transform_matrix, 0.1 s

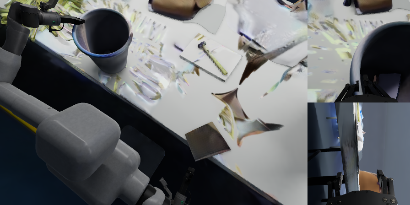R 180 -371 5, 99 14 0, 0 -1 100, 72. L 464 554 314, 75 -9 -66, 2 -99 15, 9. Camera 124 -150 1014, 25 17 -95, 57 -82 0
right matrix: -0.145 0.000 0.989 0.180 0.989 -0.005 0.145 -0.371 0.005 1.000 0.001 0.005; gripper: 0.072
left matrix: 0.664 0.016 0.747 0.464 0.122 -0.989 -0.088 0.554 0.737 0.149 -0.659 0.314; gripper: 0.009

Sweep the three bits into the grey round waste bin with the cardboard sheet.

right matrix: -0.143 0.000 0.990 0.181 0.990 -0.006 0.143 -0.371 0.006 1.000 0.001 0.005
left matrix: 0.671 0.017 0.741 0.463 0.123 -0.988 -0.089 0.555 0.731 0.151 -0.665 0.313; gripper: 0.029
